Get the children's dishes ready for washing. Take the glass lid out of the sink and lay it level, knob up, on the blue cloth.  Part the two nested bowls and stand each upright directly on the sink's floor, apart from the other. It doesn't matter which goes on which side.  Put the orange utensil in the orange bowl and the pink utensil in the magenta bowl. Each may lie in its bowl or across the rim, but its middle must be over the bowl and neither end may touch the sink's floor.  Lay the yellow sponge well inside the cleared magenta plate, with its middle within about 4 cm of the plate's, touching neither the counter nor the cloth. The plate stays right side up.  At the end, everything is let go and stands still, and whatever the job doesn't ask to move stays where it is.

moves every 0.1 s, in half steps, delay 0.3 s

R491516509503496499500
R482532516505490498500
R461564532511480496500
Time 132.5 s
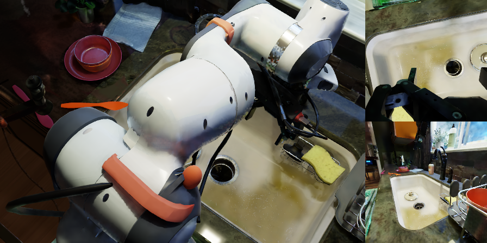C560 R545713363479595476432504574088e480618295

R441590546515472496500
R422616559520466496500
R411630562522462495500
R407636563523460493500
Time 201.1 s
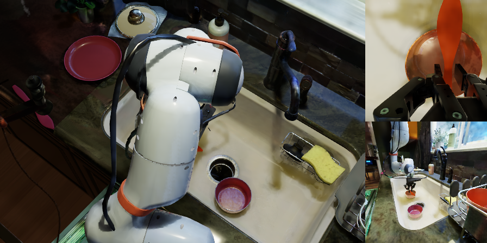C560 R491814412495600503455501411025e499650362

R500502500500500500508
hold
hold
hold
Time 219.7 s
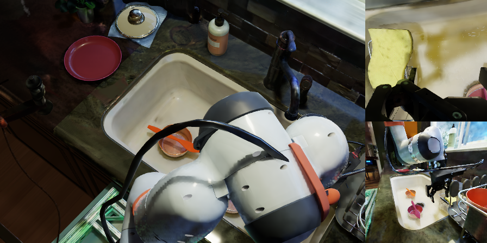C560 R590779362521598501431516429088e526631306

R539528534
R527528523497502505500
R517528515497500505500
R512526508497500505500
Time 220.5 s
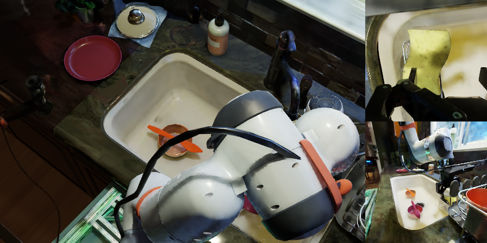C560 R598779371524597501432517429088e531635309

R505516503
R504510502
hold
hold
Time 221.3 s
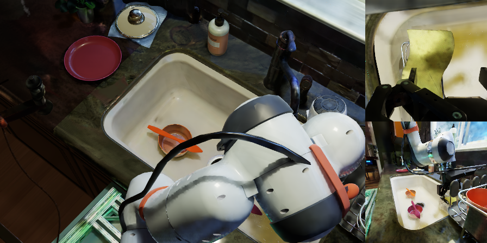C560 R599782371521598500431515429088e535637309

R500496496
R500496496
R500496496
R500496496
R500496496
R498496495
R497498497
R497500497
R495500496
R495500497
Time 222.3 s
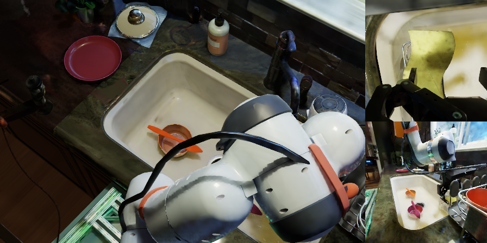C560 R600782371522598500431515429088e534637309

R495500497
hold
hold
hold
hold
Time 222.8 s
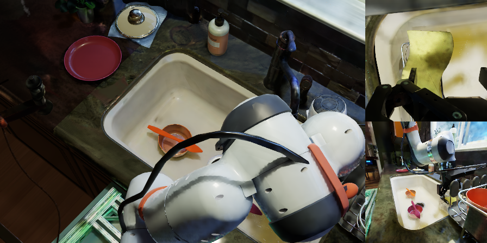C560 R599782371521598499431514429088e534637309

hold
R514502513499506497500
R526502525498512495500
R539508534497516492500
R549516542496516489500
R546536534497512492500
R540554523498508495500
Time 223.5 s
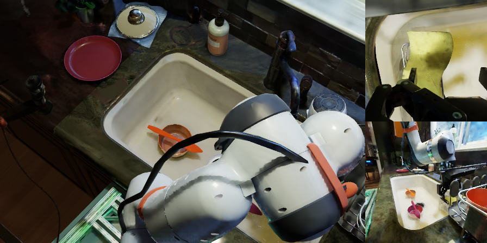C560 R600781372522597498429515431088e534637310

R536568512
R535574505
R532568508
R528560511
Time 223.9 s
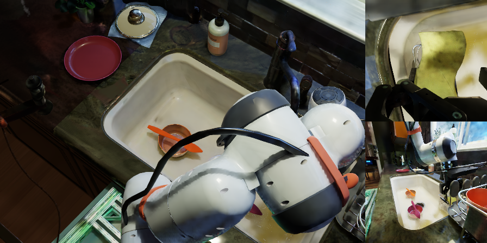C560 R603783375525597496426516434088e536640312

R524544515
R521534516
R518526517
R517522515
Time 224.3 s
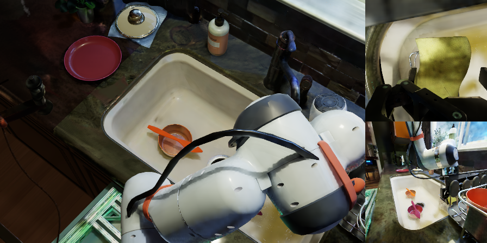C560 R605789373524597495426515435088e540643313

R516522514
R516522512
R512520512
R508516510
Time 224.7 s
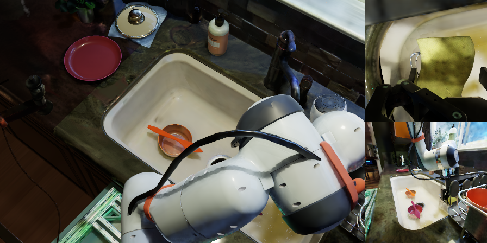C560 R606790374524597495426515435088e541645314

R506510507
R504502502
R504496502
R503492503
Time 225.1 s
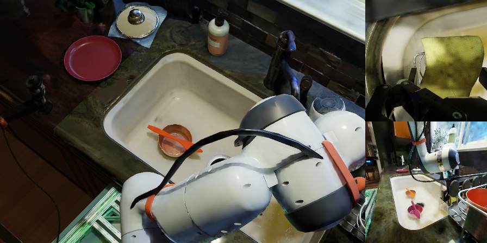C560 R607793375525597495426516435088e543647315

R503492503
R503492503500498500460
R503492503500498500460
R502494501500498500460
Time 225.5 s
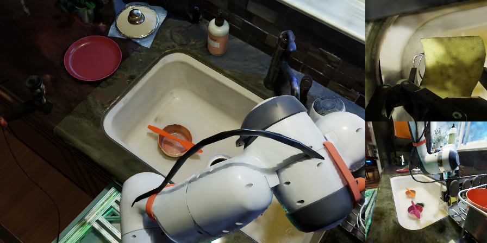C560 R607793375525597495426516435088e543647315

R493498497497498501460
R490502493497498501460
R490502493497498501460
R490502493497498501460
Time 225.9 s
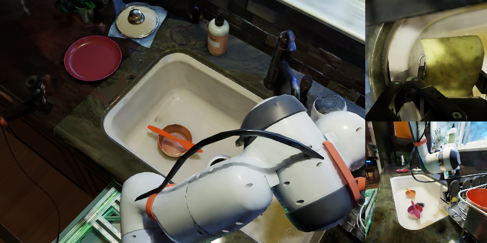C560 R609792376526596496426518435069e543647315

R490502493
R490502493
R492502494
R492500494
R494500493
R494500493
R496498494
R498498495
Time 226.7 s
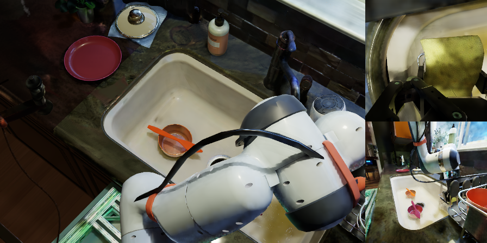C560 R608793376526596496427517434069e543647315

R500498496
hold
hold
hold
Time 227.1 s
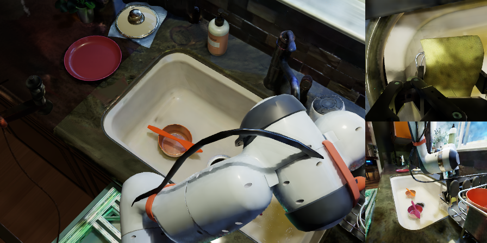C560 R607793376526597496427517434069e543647315

hold
R497480501
R492460503
R479448488
R467440471
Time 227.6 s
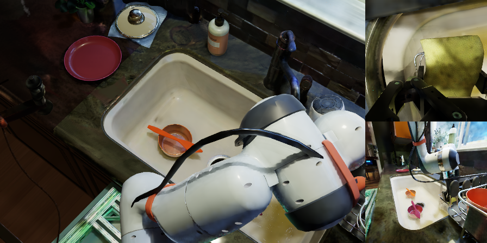C560 R607793375526596495427516434069e542646315

R449454439503502503490
R435468412505502504490
R419482403506502505490
R408488404509502504490
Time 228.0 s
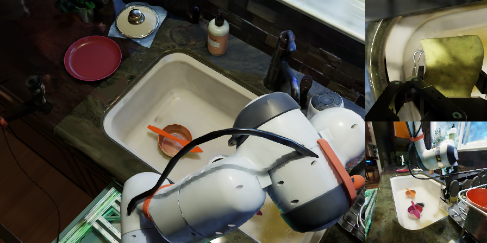C560 R604787372526596494427516433069e538641313

R384492417508500506490
R364492428509498509490
R342488471509500509490
R334484507511500510490
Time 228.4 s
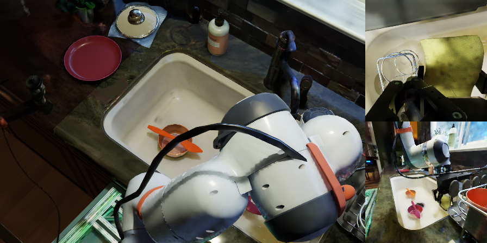C560 R591787358522597494426513434069e531634308

R338480555509500509490
R345478587509500509490
R354474611509500509490
R358472619511500510490
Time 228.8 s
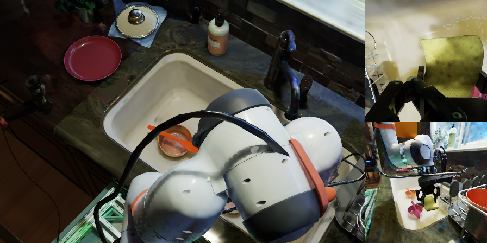C560 R566788354514599497427508432069e523629308

R364466622509502509490e428478546
R367460619507502508490e423478542
R372448619502500501490
R376440619499498493490
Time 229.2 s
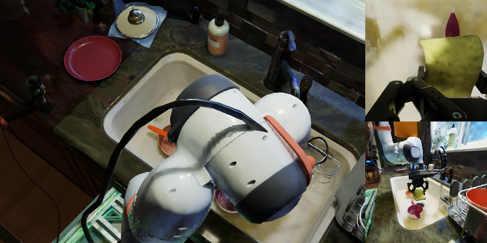C560 R542786369506600499428504431069e515626313

R382428617496498489490
R386420621495500487490
R387410628496502485490
R387406635496502485490
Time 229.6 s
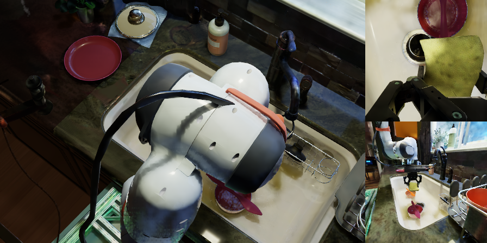C560 R520781383504600497429501429069e504624319

R382404639497502488490
R377404641498502490490
R369410644499504493490
R361418647499504497490
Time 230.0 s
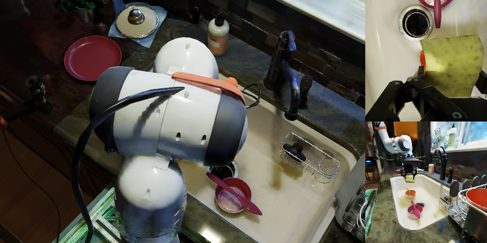C560 R502771397512599491431502427069e493622322

R356432649500504500490
R353446650498504504490
R355462651499506506490
R354476653501506507490e533586643
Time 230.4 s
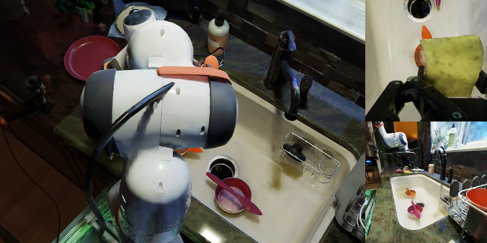C560 R483758412520597489433505426069e492624327

R352490652503506508490e509596647
R352500652504506506490
R354506648502506505490
R357510645503506503490
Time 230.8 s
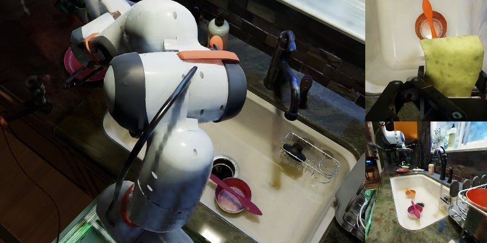C560 R462751429521597490435506425069e495631341

R370518638501506503490
R382526630501508503490
R405546615501508503490
R422564601501508503490
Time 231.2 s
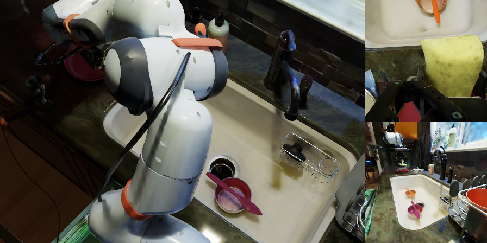C560 R441749445522597492436508423069e490643356

R449586578499510502490
R467600562499510502490
R485600546499510502490
R493596539502508501490
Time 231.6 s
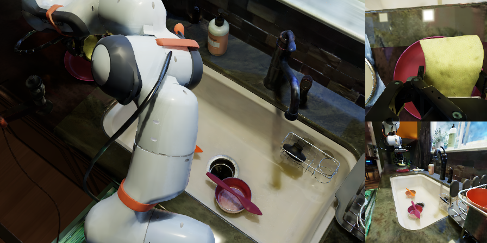C560 R427754456521597493437508423069e482655367

R497578536504508502490
R495564535505506503490
R494544532505506503490
R492530532505506503490
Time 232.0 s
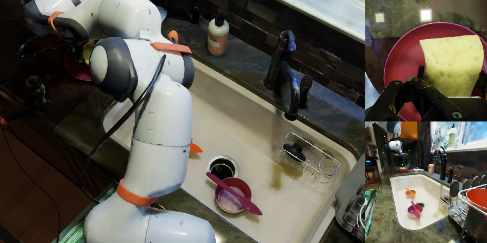C560 R426766458522597490436506424069e479663372

R493522530506506501490
R493520530506506501490e480516506
R495522529506506501490
R495522529506506501490
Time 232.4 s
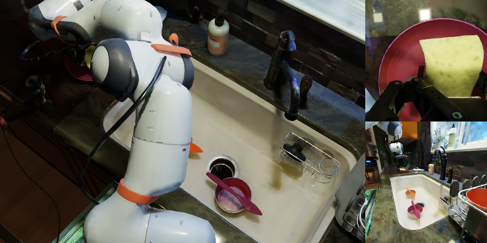C560 R426769458521597490436506424069e479665373

R494518522504506502490
R492512512501506503490
R493508506
R496504500
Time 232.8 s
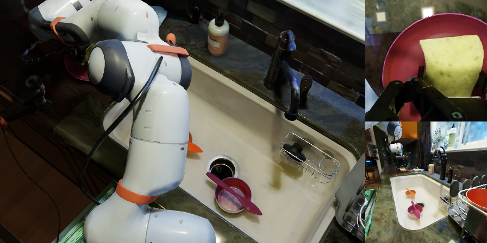C560 R426770461522597492435509425069e477666373

hold
hold
hold
hold
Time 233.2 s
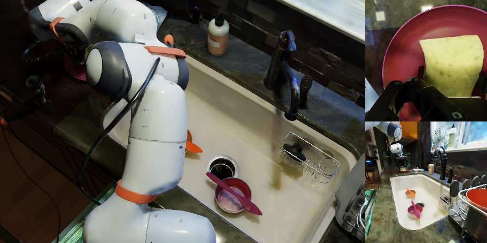C560 R425772462521598492433508426069e476668374

hold
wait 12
R501498498500498500520
R503498499500498500520
R502496501500498500520
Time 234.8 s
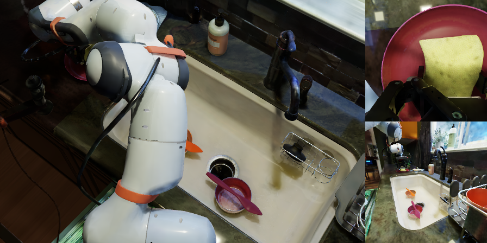C560 R425772462520598492433508426069e476668374

R502496501500498500513
R502496501
hold
hold
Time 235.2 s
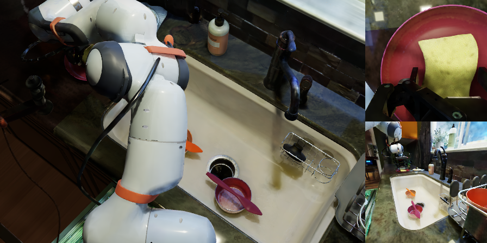C560 R425772462521598492433508426088e476668374

hold
hold
hold
hold
